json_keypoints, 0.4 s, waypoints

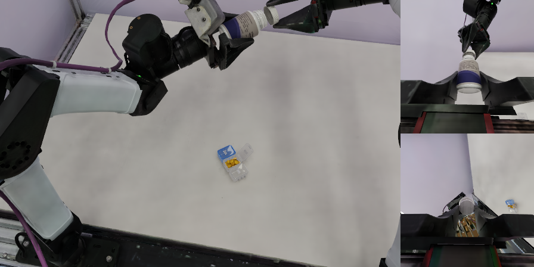R 448 -44 301, 20 88 -43, -16 -40 -90, 38. L 411 20 281, 55 -81 22, -75 -59 -30, 50. Camera -112 8 699, 54 10 -84, 17 -99 -1
{"right": {"points": [424.7, -149.8, 352.4, 453.1, -32.2, 327.7, 443.5, -55.4, 275.0]}, "left": {"points": [345.5, 116.5, 254.9, 385.1, -1.0, 270.5, 437.6, 40.4, 291.6]}}

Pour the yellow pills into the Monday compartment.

{"right": {"points": [424.8, -149.8, 352.1, 450.0, -39.8, 310.1, 446.7, -47.7, 292.1]}, "left": {"points": [348.2, 111.5, 255.1, 403.3, 6.1, 276.5, 423.7, 21.9, 284.5]}}
